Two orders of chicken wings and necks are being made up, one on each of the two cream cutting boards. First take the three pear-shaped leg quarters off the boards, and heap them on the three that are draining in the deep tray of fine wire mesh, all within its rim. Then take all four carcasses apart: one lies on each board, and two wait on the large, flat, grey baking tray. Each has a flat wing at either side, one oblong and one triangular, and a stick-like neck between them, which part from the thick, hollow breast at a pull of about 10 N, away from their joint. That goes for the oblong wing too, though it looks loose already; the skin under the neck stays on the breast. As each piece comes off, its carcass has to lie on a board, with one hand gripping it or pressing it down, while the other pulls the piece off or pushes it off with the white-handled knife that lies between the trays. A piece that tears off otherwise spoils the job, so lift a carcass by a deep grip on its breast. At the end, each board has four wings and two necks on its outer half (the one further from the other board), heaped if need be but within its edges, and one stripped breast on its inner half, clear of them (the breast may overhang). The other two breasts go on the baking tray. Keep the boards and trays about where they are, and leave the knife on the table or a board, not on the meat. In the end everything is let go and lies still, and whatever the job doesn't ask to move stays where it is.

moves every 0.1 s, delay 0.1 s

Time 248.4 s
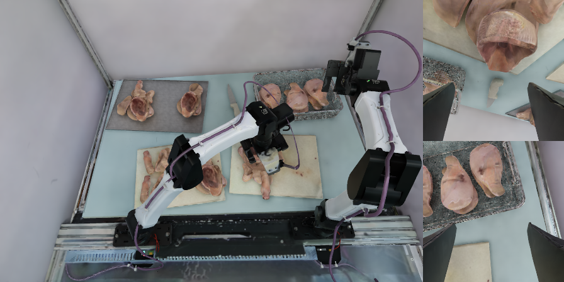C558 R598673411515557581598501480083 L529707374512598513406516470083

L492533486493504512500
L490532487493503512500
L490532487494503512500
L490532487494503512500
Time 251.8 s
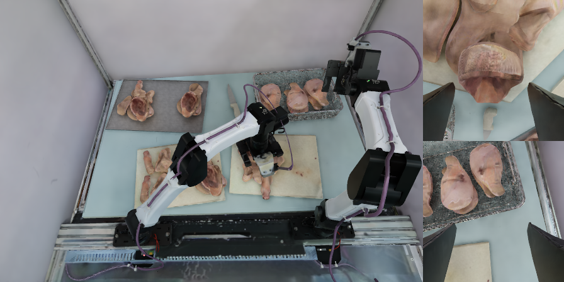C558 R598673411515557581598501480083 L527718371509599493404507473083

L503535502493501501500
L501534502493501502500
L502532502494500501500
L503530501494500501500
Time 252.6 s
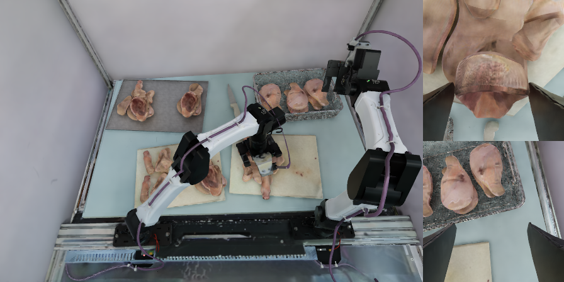C558 R598673411515557581598501480083 L527724372510599487404507473083

L502526500496500501500
L502525499496500502500
L502524499496500502500
L502524500496500502500
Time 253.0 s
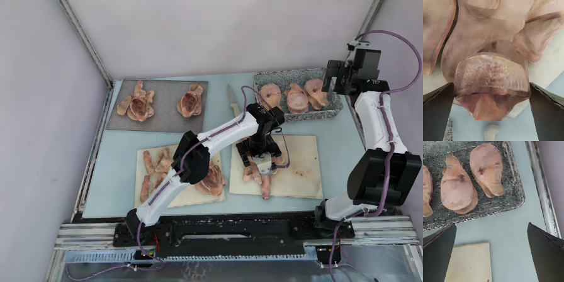C558 R598673411515557581598501480083 L527725372511599487404507474083

L502523499496500501500
L502521499497500501500
L501513500
L500504500
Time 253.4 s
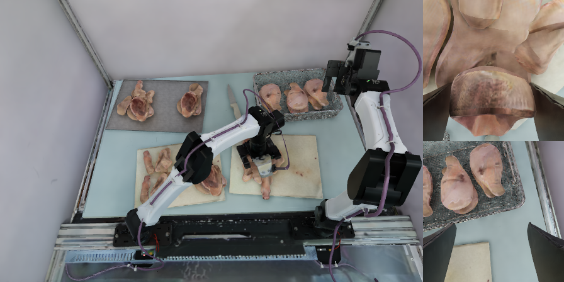C558 R598673411515557581598501480083 L527730372509598484404505474084

hold
hold
hold
hold
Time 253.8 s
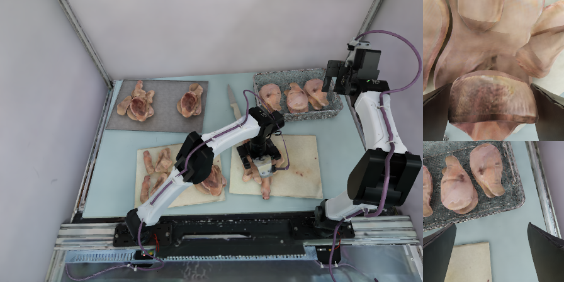C558 R598673411515557581598501480083 L527731372509598483404504473084

L500498500
L500497500
L500497500
L500497500
L500497500500500500471
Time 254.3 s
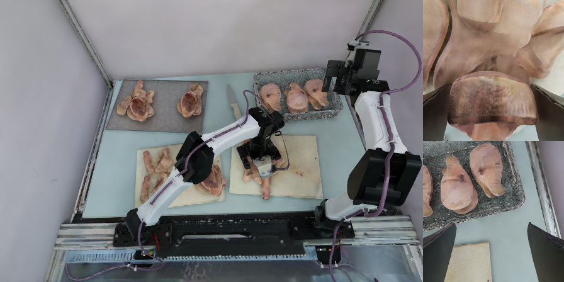C558 R598673411515557581598501480083 L527731372509598483404504473084

L500497500500500500471
L500497500500500500475
L501497501500500500478
L501497501500500500479
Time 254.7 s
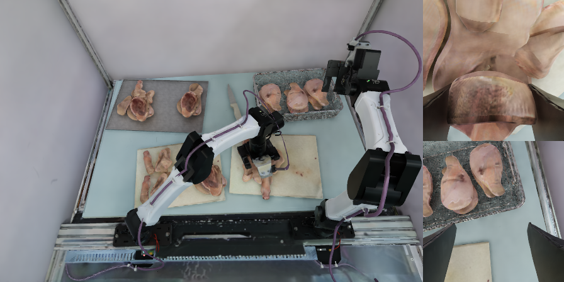C558 R598673411515557581598501480083 L527731372509598483404504473076

L501497501501500499479
L502497501501500499479
L505486503502500497490
L507473505503500494490
L511461508506500490490
L515450510509500487490
L514451510509500487490
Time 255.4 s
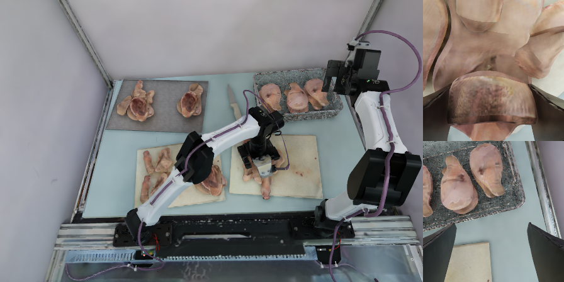C558 R598673411515557581598501480083 L527731372509598483404504473076

L513452509508500488490
L513452509508500488490
L513452509508500488490
L513452509508500488490
L513452509508500488490
L513453509508500488490
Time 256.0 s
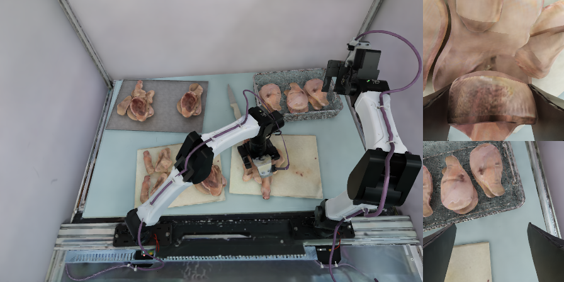C558 R598673411515557581598501480083 L528730372510598484404506473076

L510456508507500489490
L507463505505500492490
L504475503503500495490
L502490501
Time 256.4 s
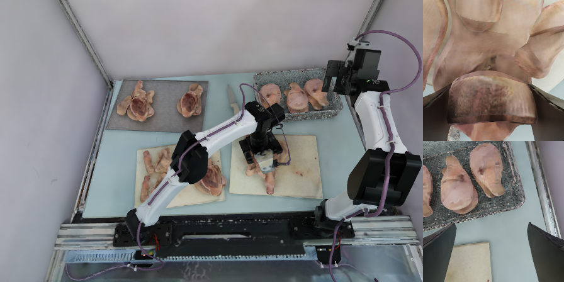C558 R598673411515557581598501480083 L530720374518598489405515474076

hold
L501505500
L501505500
L502504501
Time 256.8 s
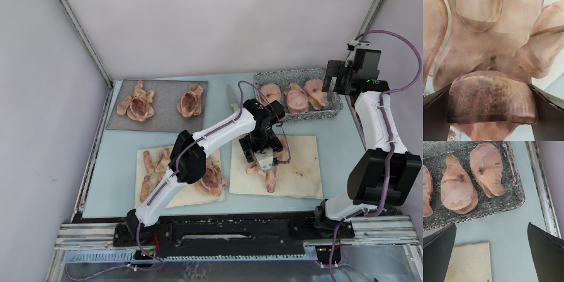C558 R598673411515557581598501480083 L530718374520598490405517474076

L501506501
L500508500
L500510500
L499511499
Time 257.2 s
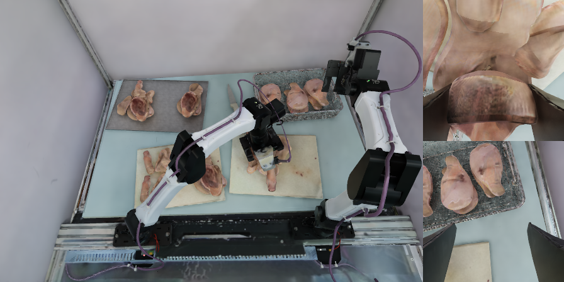C558 R598673411515557581598501480083 L531716374521597491405518474076

L499511499
L499510499
L499509499
L499507500
L500504500
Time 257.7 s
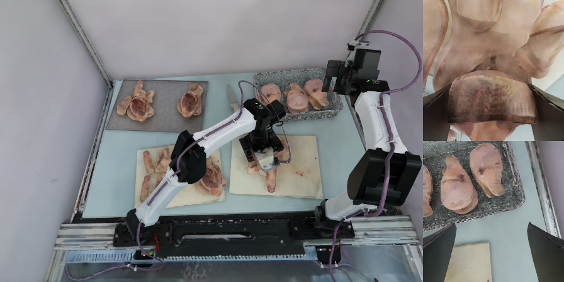C558 R598673411515557581598501480083 L531718374520598490405517474076

hold
hold
L500501499500497500490
L500501498500494499490
L499501497500489499490
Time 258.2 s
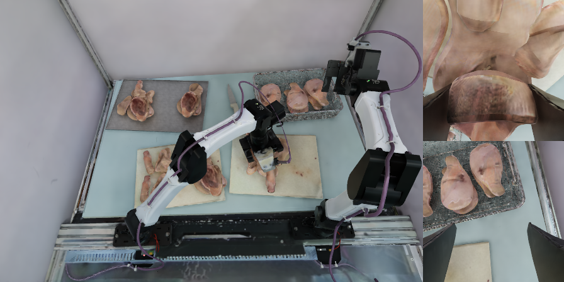C558 R598673411515557581598501480083 L531719374519598490405516474076

L499498495499485499490
L501489494500479498490
L504481494501474496490
L505480493502471496490
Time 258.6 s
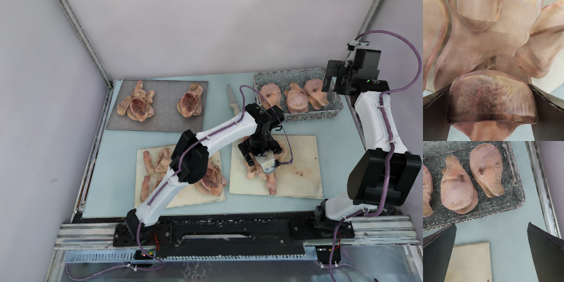C558 R598673411515557581598501480083 L529725373518598489408512462076

L503478491502470496490
L503472490503469496490
L503468492504468495490
L503463495505468495490
